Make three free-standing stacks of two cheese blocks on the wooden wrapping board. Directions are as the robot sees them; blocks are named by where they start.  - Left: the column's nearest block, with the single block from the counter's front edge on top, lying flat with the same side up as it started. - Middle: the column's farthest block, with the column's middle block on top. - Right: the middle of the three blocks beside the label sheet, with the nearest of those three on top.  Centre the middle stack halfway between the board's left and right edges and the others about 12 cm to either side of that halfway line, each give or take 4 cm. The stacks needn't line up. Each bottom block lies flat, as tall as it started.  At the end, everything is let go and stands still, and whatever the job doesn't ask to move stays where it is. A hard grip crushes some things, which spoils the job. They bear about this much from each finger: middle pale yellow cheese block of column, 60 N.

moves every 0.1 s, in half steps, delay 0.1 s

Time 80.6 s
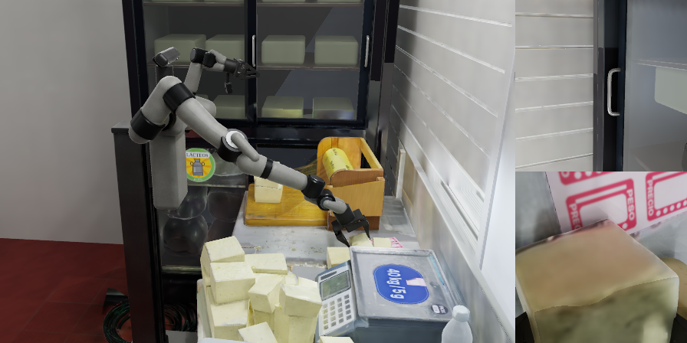C521 R584707635548588502588452503065e481623637 L501596801593529523476500597089e422646796

R484450499
R490418494
R498388489
R506366483498500492482
R477372488498490492482
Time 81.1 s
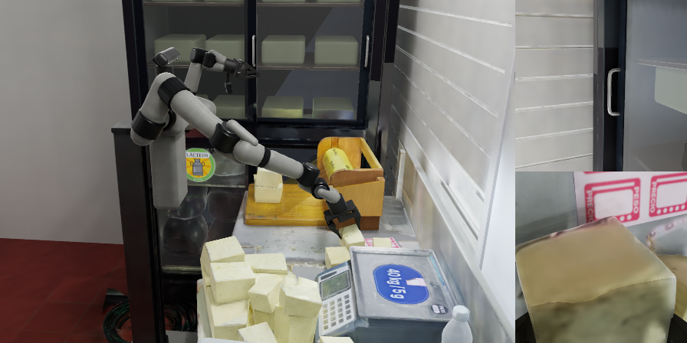C521 R577698637542590503590457504063e475612628 L501596801593529523476500597089e422646796

R446386492497480493482
R424402489499472494490
R420408487500470493490
R434412489499474490490
R448420495501476491490
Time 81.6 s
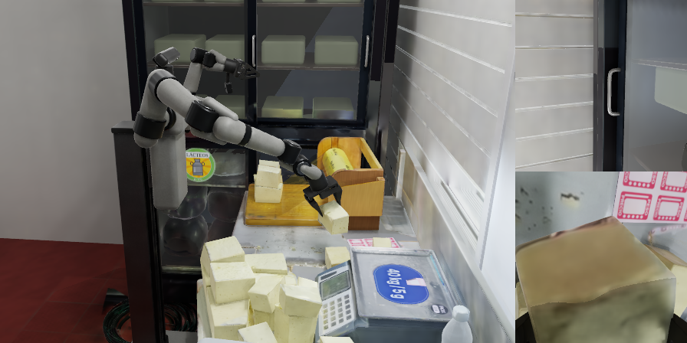C521 R558678637540591512587458524063e461594613 L501596801593529523476500597089e422646796

R478446498500486493490
R503466499500496493490
R510480499
R511482502
R511482502
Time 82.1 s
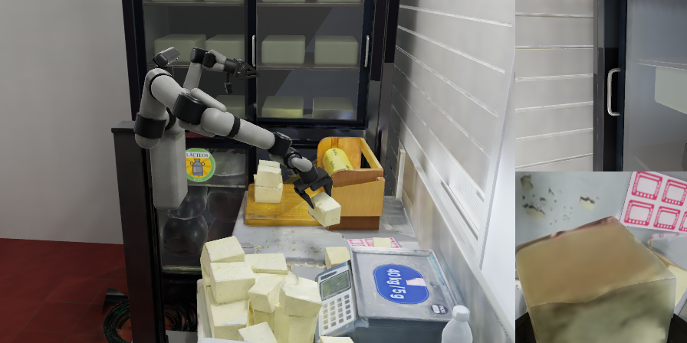C521 R552672637540590516585457530063e454588610 L501596801593529523476500597089e422646796

R511482502
R511484502
R506488502
R503492502
R504494500
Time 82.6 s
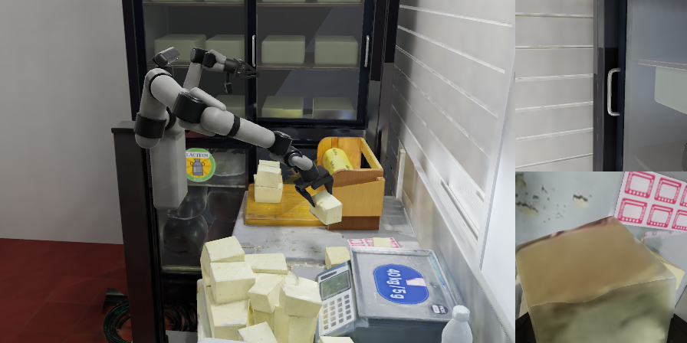C521 R553670637542589516584455531063e454587610 L501596801593529523476500597089e422646796

R503496499
hold
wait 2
R496506514499496502490e503502502
R485524550498480503490e511512502
R463550595497460505490e518526505
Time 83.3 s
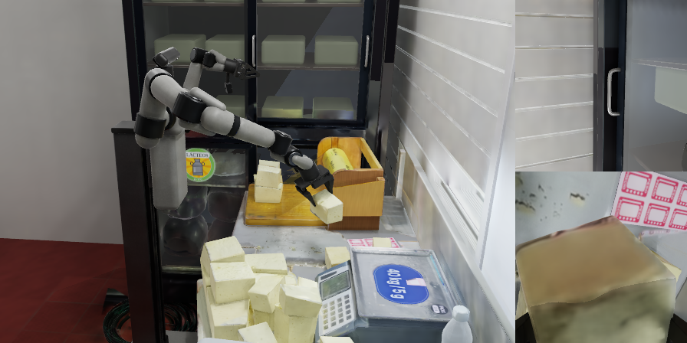C521 R553670637542589516584455531062e454587610 L501596801593529523476500597089e422646796

R435576646499442509490e527540506
R411586673500430512490e532550509
R391584677501424510490e533558512
R377572673503424507490e530560512
R372556660504426505490e527560513
